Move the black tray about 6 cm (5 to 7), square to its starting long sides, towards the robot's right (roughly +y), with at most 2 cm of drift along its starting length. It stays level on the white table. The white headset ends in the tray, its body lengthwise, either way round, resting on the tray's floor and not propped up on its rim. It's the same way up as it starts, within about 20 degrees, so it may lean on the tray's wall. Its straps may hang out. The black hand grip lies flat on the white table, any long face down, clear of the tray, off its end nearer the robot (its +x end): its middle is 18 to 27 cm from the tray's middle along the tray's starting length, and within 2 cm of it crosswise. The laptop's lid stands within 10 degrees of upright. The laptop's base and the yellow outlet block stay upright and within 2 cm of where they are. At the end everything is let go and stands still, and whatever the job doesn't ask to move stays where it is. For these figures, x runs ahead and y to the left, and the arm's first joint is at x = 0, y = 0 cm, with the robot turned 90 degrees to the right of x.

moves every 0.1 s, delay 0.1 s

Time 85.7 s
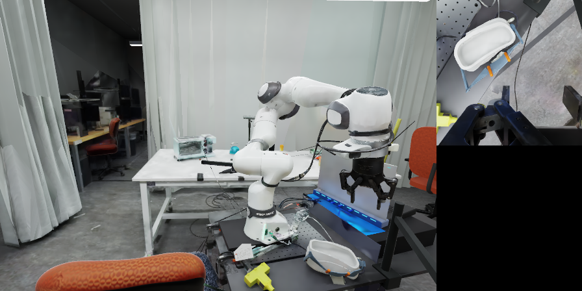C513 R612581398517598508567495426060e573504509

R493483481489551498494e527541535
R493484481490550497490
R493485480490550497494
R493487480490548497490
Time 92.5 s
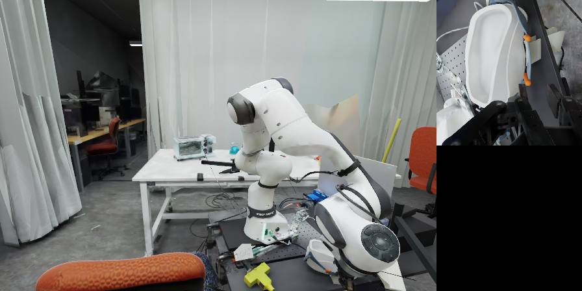C513 R598638397520576562485565426028e533503423

R518529522500496496494
R515529522500497497495
R512527520
R509525519
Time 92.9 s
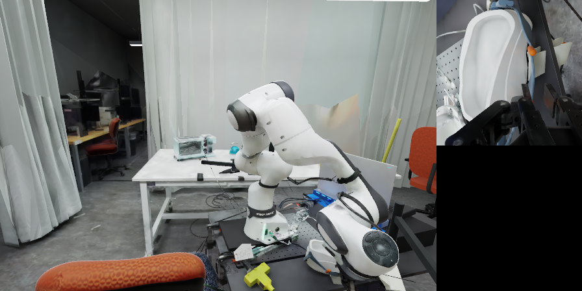C513 R603646403520575563490565425022e532507418

R506522518
R504520516
R503518515
R501515513
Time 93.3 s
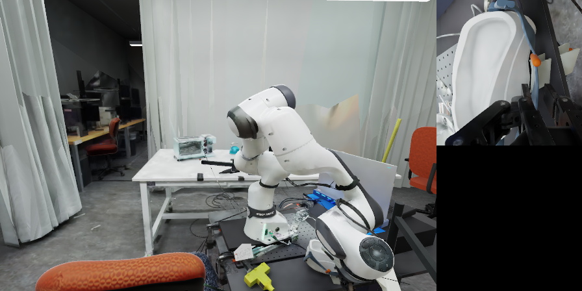C513 R605652407521575563491566425022e532510414

R501512511
R500509508
R499507506
R498505504
